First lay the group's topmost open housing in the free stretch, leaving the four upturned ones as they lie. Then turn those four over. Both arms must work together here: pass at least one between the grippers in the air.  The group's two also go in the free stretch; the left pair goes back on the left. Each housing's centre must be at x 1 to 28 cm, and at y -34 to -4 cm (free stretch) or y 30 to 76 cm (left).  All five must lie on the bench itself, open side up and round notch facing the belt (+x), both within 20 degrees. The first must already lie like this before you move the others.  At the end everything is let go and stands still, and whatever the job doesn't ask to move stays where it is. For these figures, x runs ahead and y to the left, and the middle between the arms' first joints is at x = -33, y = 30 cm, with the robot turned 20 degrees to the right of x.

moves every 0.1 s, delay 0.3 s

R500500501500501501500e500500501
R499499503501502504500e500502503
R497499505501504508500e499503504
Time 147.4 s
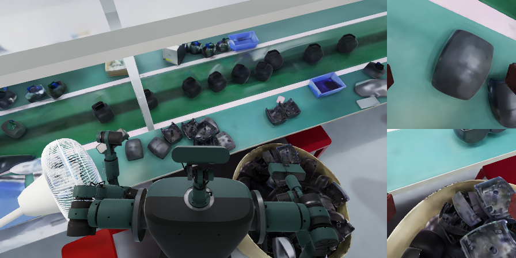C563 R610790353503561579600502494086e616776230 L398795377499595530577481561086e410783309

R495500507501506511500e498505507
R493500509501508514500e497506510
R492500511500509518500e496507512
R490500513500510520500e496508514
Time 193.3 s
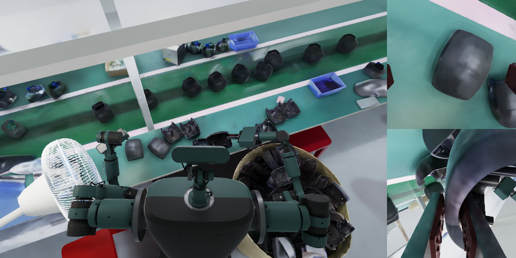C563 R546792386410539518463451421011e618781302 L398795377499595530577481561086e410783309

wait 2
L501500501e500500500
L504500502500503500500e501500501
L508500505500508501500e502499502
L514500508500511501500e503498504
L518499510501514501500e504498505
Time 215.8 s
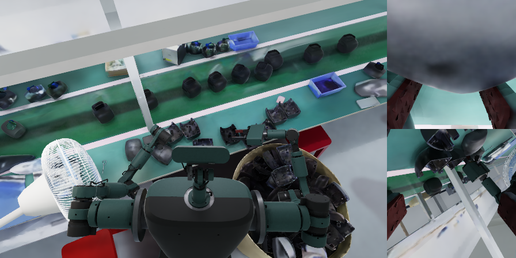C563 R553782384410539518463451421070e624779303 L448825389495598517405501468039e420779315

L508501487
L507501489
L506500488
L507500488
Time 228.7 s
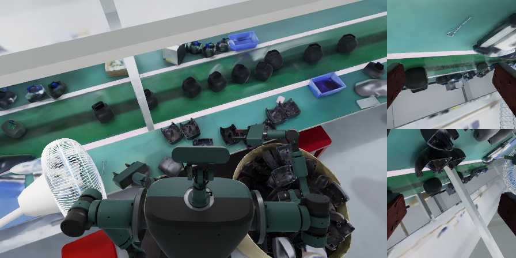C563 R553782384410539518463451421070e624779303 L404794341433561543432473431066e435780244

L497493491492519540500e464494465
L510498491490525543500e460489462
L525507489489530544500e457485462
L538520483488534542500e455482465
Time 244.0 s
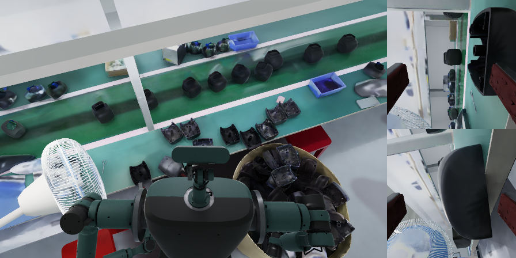C563 R482820344424502565494599489070e594787262 L431805323476505597503600495062e388772224

hold
hold
hold
R499504502
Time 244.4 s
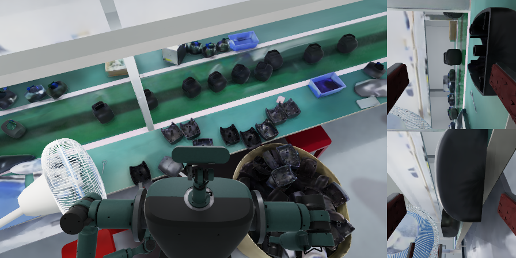C563 R480821341422500562500600500070e594787264 L431805323476505597503600495062e388772224

R497508505
R493505507
R490500508
R489499509
R488500509
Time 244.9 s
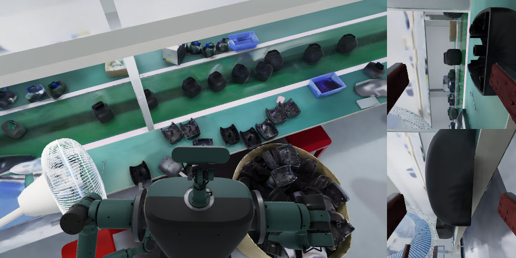C563 R479824342422501562501600500070e592787266 L431805323476505597503600495062e388772224

R491499507
R496499504500500500460
R499500501500500500460
R500500500500500500460
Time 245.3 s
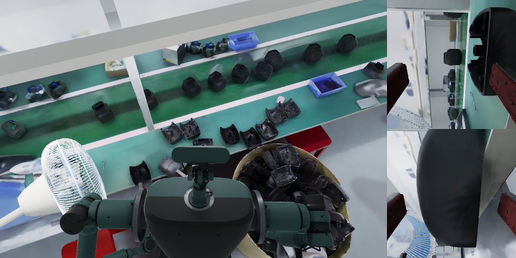C563 R475823346422500562500600500070e588787269 L431805323476505597503600495062e388772224

R500501500500500500460
R500501500500500500460
R500500500500500500460
R500494500
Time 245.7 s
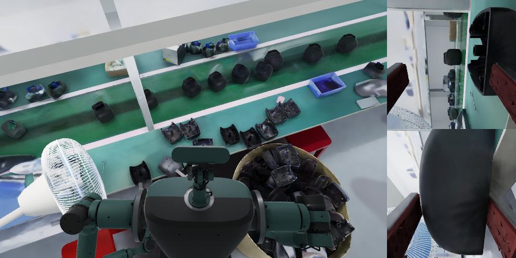C563 R474823346422500562500600501043e587787270 L431805323476505597503600495062e388772224

R500489500
R500486500
R500488500
R498489503
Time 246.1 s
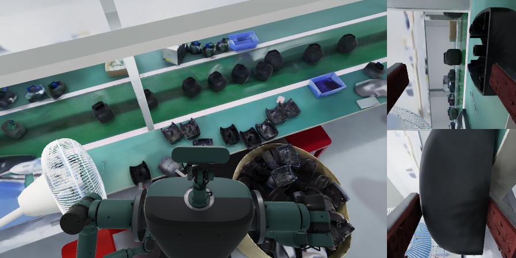C563 R474822346422500562500600500044e587787269 L431805323476505597503600495062e388772224

R496489507
R494489508
R494489508
R494489508
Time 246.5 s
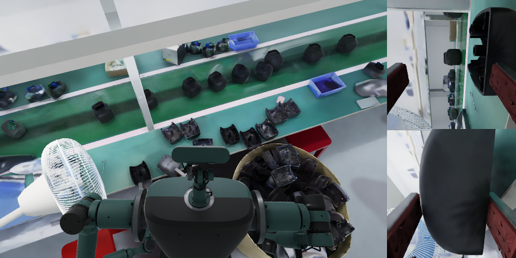C563 R474817347422501562501600500044e588787267 L431805323476505597503600495062e388772224

R494489508
R494489507
R497493504482501514490
R499498502464501527490
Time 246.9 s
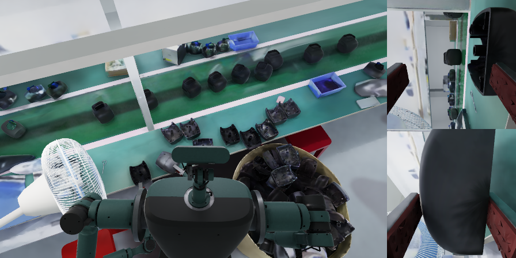C563 R472813350422501562501600500044e586787268 L431805323476505597503600495062e388772224

R500500500460500531490
R500499500460500531490
R500500501460500531490
R500500501460500531490
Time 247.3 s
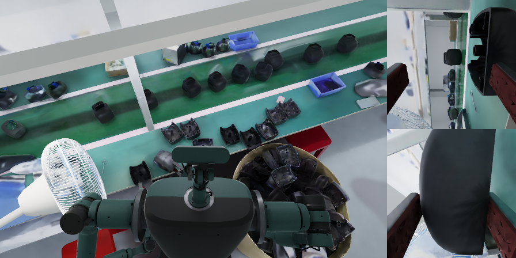C563 R470810352422501563474590466043e586787270 L431805323476505597503600495062e388772224

R501500501461500531490
R501499500461500531490
R500499500460500531490
R500500500460500531490
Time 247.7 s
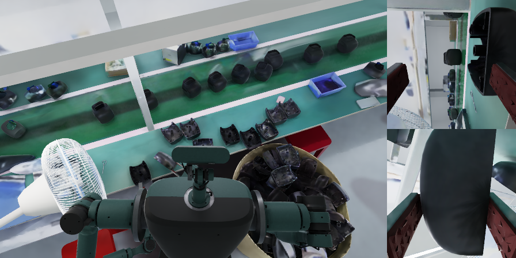C563 R470810352422501562439523424043e589787276 L431805323476505597503600495062e388772224

R500500501460500531490
R500500501461500530490
R500499500461500530490
R500499500460500531490
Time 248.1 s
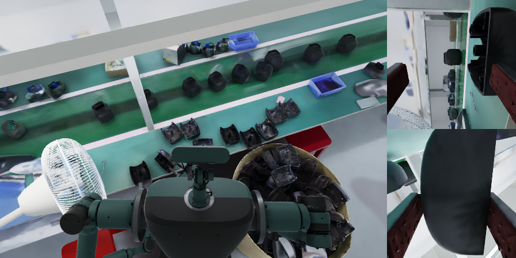C563 R470810352422501562447447434043e591787282 L431805323476505597503600495062e388772224

R501500501478501517490
R501500501496500503490
hold
hold
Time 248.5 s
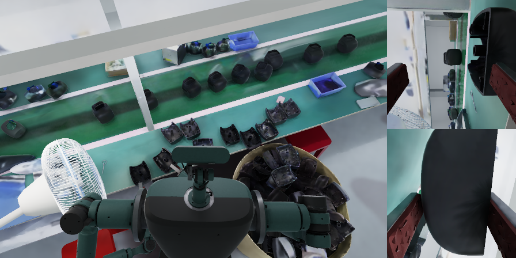C563 R470810352422501562476407471043e592786285 L431805323476505597503600495062e388772224

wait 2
R500503498494505505490e491501488
R503512492482517514490e473501462
R507521484473525520490e461497444
R507519482477520516490e468494453
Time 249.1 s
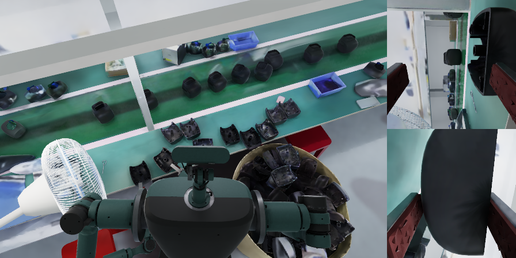C563 R471811352423501564477406473043e591786283 L431805323476505597503600495062e388772224

R504509490490509507490e486496478
R501502498
hold
hold
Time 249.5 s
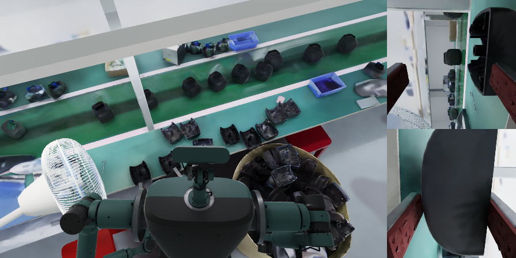C563 R473818347442507581497400506043e580785267 L431805323476505597503600495062e388772224

hold
R500506500
R500512500
R500510500
R500503500501500499519
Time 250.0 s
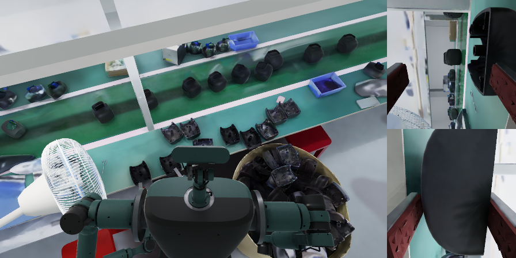C563 R473819347443507582497400507043e579785267 L431805323476505597503600495062e388772224

R500501500500500499519
R500501500500500500515
hold
hold
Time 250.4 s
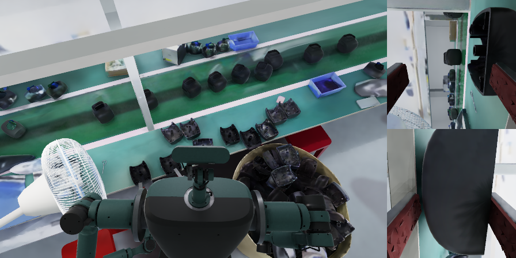C563 R473821347443507582496400506062e578785268 L431805323476505597503600495062e388772224

hold
R504499495
R507499490
R508500489
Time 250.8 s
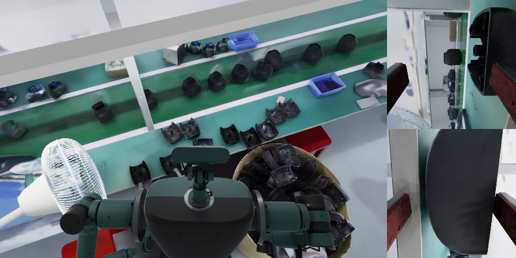C563 R473821347443507582497400506062e579785267 L431805323476505597503600495062e388772224

R508500490
R506496491
R506492492
R506491493
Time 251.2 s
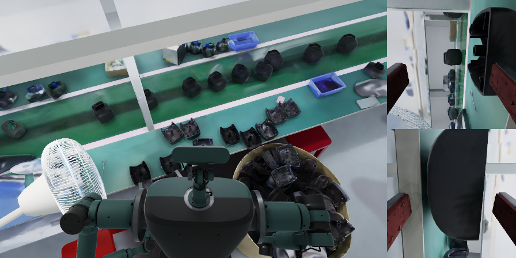C563 R475820343443507582497400506062e581786265 L431805323476505597503600495062e388772224

R504489496
R502487498
R501486498
R501487498
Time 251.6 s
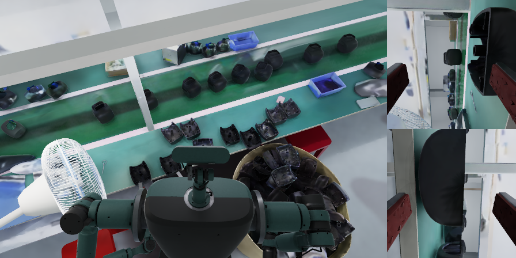C563 R478816340443506582497400505062e585786261 L431805323476505597503600495062e388772224

R501493499
R501492499
R501488498
R502486498
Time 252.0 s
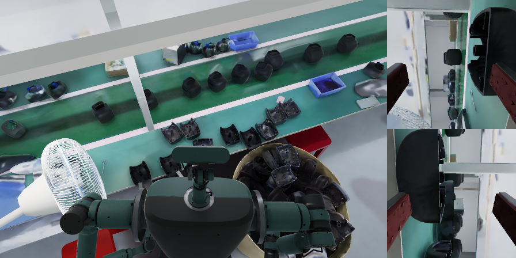C563 R478811340443506582497400505062e586786258 L431805323476505597503600495062e388772224

R502487498
R501493499
hold
hold
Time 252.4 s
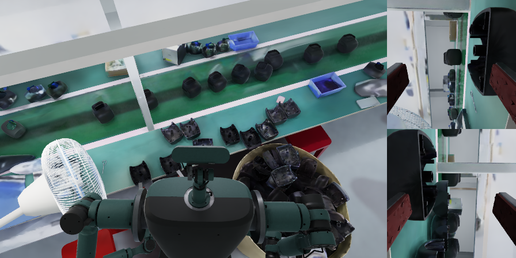C563 R479805339443506582497400505062e587785255 L431805323476505597503600495062e388772224

hold
hold
hold
hold
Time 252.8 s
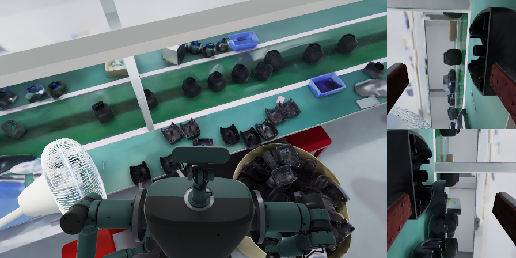C563 R479804339443506582498400506062e587785254 L431805323476505597503600495062e388772224

hold
hold
hold
hold
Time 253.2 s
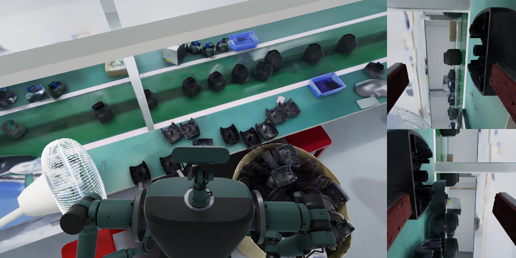C563 R479805339443506582497400506062e587785254 L431805323476505597503600495062e388772224

hold
hold
hold
hold
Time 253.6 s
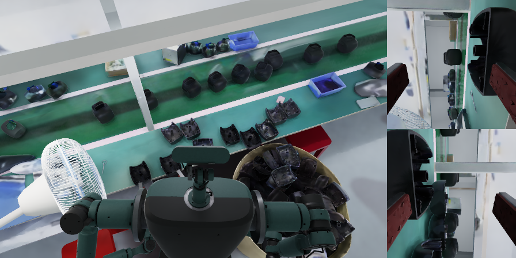C563 R479805339443506582497400506062e587785254 L431805323476505597503600495062e388772224

done
